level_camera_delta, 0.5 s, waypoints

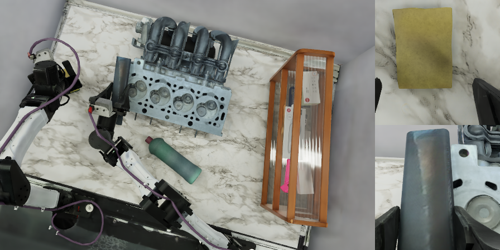R -232 899 250, 22 -12 97, 97 -5 -22, 50. L -459 984 295, -27 73 63, 93 1 38, 87. Camera 1072, 0 99 14, 100 0 0

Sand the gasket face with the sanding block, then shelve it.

R564430463495501506480 L500500500500500500500
